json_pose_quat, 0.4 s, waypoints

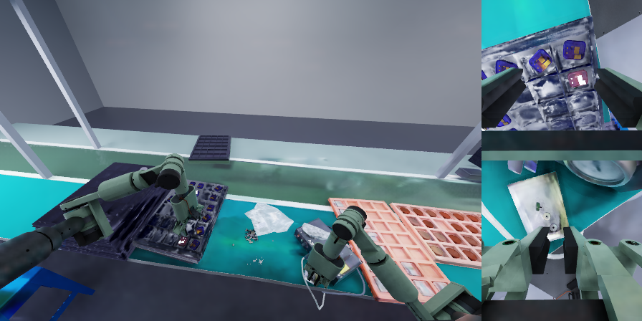R 365 -299 23, -1 0 -100, -72 -69 1, 15. L 520 195 156, -1 0 -100, -88 48 0, 73. Base. Camera 101 4 780, 82 -2 -57, -2 -100 1
{"right": {"position": [0.365, -0.299, 0.023], "rotation": [0.002, 0.919, -0.394, -0.005], "gripper": 0.015}, "left": {"position": [0.520, 0.195, 0.156], "rotation": [0.004, 0.511, -0.860, 0.001], "gripper": 0.073}, "base": [0.000, 0.000, 0.000]}

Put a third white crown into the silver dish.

{"right": {"position": [0.374, -0.284, 0.066], "rotation": [-0.002, 0.921, -0.389, -0.002]}, "left": {"rotation": [0.003, 0.511, -0.859, 0.001], "gripper": 0.075}, "base": [0.000, 0.000, -0.001]}
